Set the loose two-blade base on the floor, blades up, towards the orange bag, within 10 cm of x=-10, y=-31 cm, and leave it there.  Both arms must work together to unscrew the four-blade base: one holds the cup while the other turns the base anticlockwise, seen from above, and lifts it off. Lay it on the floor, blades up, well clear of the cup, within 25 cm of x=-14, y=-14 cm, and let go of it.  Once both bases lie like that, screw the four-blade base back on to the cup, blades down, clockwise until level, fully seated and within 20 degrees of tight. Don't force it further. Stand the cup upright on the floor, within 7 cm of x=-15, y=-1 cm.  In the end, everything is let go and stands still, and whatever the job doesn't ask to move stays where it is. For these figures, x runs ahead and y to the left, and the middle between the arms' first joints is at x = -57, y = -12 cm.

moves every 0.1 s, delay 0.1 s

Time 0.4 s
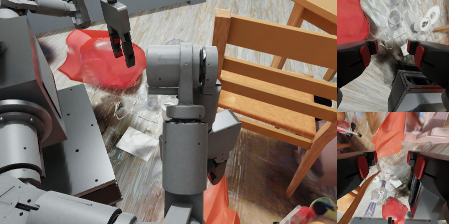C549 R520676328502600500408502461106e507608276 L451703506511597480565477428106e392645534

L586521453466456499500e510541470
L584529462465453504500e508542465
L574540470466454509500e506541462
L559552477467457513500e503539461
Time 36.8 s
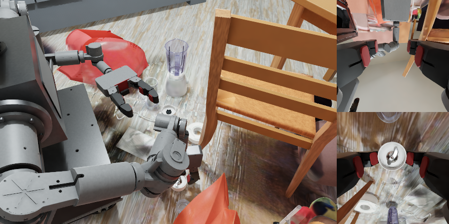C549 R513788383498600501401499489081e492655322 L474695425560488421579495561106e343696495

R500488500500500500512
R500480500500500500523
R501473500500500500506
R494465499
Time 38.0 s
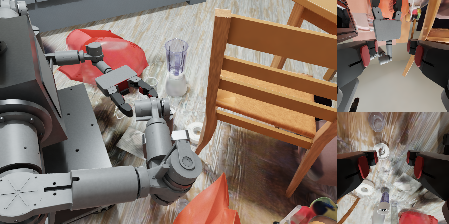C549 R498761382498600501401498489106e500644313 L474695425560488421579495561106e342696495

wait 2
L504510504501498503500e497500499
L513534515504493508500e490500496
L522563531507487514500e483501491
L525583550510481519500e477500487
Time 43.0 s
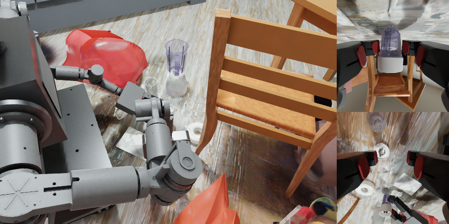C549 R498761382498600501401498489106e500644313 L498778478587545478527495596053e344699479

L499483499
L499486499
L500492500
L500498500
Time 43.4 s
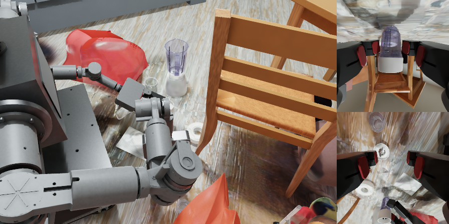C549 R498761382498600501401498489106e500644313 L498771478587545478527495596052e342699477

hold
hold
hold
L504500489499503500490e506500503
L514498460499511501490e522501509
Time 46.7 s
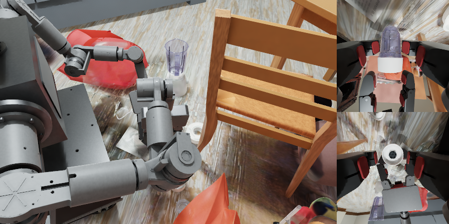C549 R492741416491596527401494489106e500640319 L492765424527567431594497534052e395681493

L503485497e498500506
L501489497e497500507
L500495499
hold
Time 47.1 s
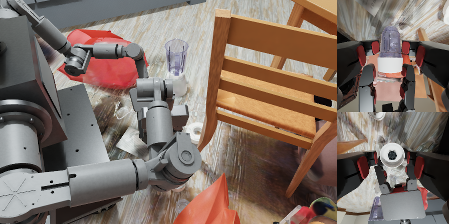C549 R492741416491596527401494489106e500640319 L492759422526567431594497533052e395681495

hold
hold
R500501501500500500460
R500502501500500500460
R500502501500500500460
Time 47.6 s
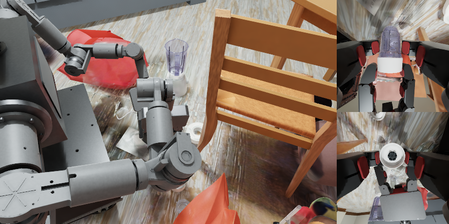C549 R492742416491596526401494488062e499640319 L493758422527567430594496533051e395681495

R500503501499500500460
R500502501499500500460
R499502500500501500460
R500502500500501500460
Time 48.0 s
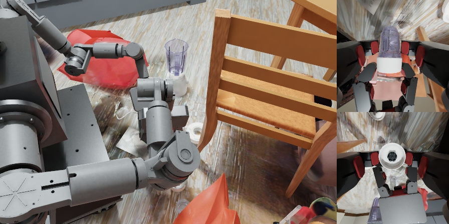C549 R492743417491596526401494488060e499641320 L493758422527567431594496533051e395680495

R499503501
R500503501
hold
hold
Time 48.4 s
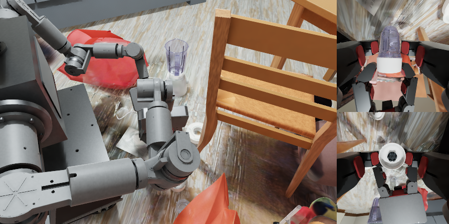C549 R492743417491596526401494488060e499641320 L493759422526567431594496533051e395680495

R500500500501498500490
R500500500501496499490
R500500500500492498490
R500500500501489497490
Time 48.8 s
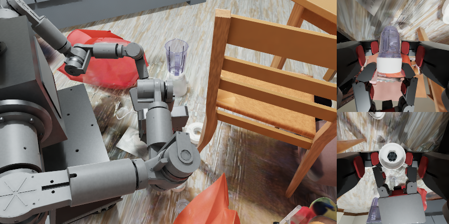C549 R492743417491596526401495485060e499641320 L493759422527567431594497533050e395680495

R500500501502487497490
R500500501501486496490
R500500500501485496490
R500500500502484496490
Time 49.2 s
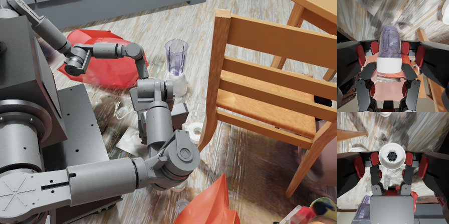C549 R492743417491596526407501464060e499640320 L493759423526567431594497533050e395680495

R500500500502484496490
R500500500501484496490
R500499500501484495490
R500500500502484495490
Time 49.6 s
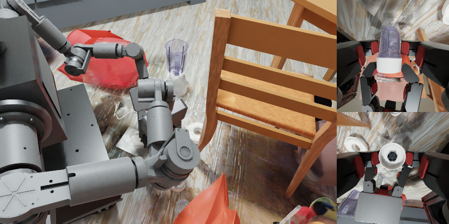C549 R492743417491596526417507444060e499639320 L493759423526567431594497533050e395680495

R500500500502483496490
R500500500501483496490
R500500500501484496490
R500500500502484496490
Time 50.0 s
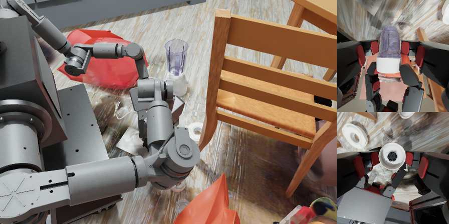C549 R492743417491596526434513426060e500638320 L493759423527567431594497533050e395680495

R500500500501491497490
hold
hold
hold
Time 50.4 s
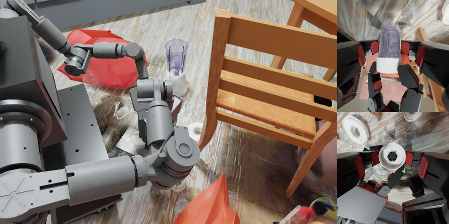C549 R492744417491596526440515422060e500638320 L493759423527567431594497533050e395680495

hold
R500500500501495499490
R500500500501491498490
R500500500501487497490
R499499500501484496490
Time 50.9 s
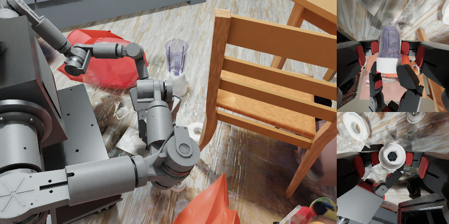C549 R492743417491596526450518415060e500637320 L493759423526567431594497533050e395680495

R500499500501484495490
R500500500502484495490
R500500500502484496490
R500500500501484496490
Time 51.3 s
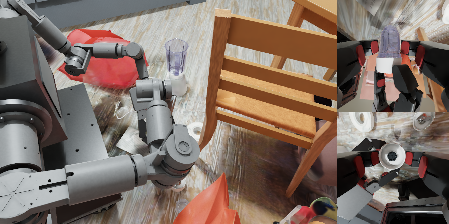C549 R491743417492596526471522407060e500637320 L492759423526567431594497533050e395680495

R500500500501483495490
R500499500501483495490
R500499500501484495490
R500500500502484496490
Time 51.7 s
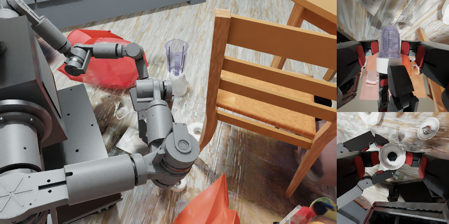C549 R492743417492596526495525403060e500636320 L493759423527567431594497533050e395680495

R500500500502484496490
R500500499501484495490
R500497499501490497490
R500495499
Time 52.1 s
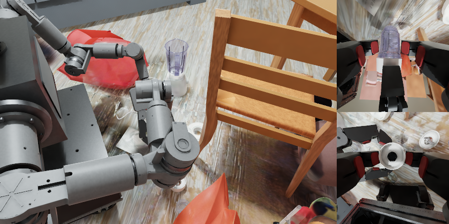C549 R491743417492596526518527405060e501635319 L493759423527567431594497533050e395680495

R501491498
R501488497
R502482494
R502477493
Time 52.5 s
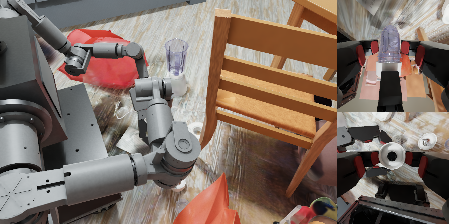C549 R492739415492596526520527406060e502633318 L493759422527567431594497533050e395680495

R501485496501497501490
R499494500503494501490
R498497501506491502490
R497497501508488503490
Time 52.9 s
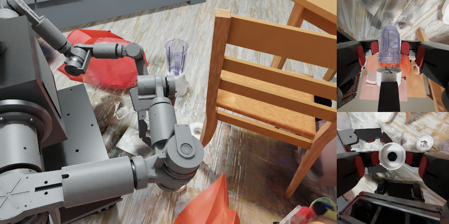C549 R493734413490596528526529408059e503631314 L493759422527567431594497533049e395680495

R498496501508487504490
R497496501508487504490
R497497501508487503490
R496497501508487503490
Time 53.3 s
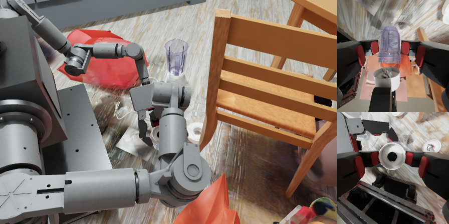C549 R491733414479591535541541419059e505634307 L493759422527567431594497533049e395680495

R497496502507488503490
R497496501507488503490
R497497501505491503490
R498498501504494502490
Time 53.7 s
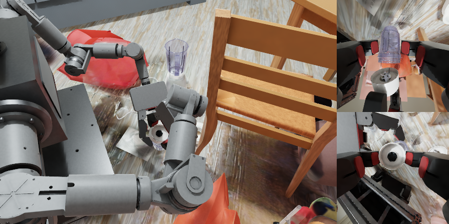C549 R490731414469586540552551432059e505637304 L493759422527567431594497533049e395680495

R499499500502497501490
hold
hold
hold
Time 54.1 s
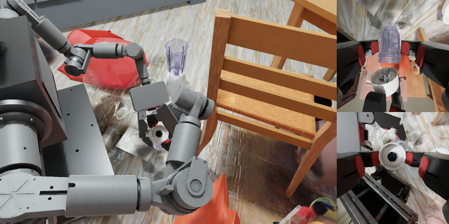C549 R490731414466585541554553435059e505638304 L493759422527567431594497533049e394681495

hold
L495504491498500499490e493506498
L482515471492501497490e480516496
L467528451486501496490e466525493
L459536445483497496490e456528491
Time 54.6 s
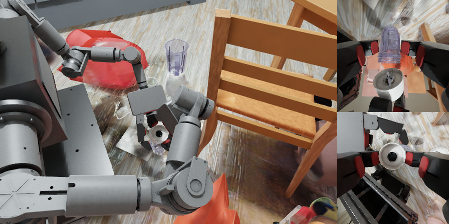C549 R490731414466585541554553435059e505638304 L489762415529560426594495533049e389685494

L459537452485493497490e451527490
L464535468489491499490e457520490
L476525483494494500490e472512493
L490511494497497500490e489504497
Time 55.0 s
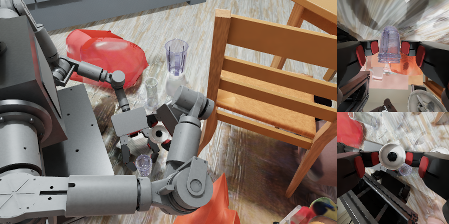C549 R490731414466585541554553435059e505638304 L471779397537545419591500541049e372694490

hold
hold
hold
hold
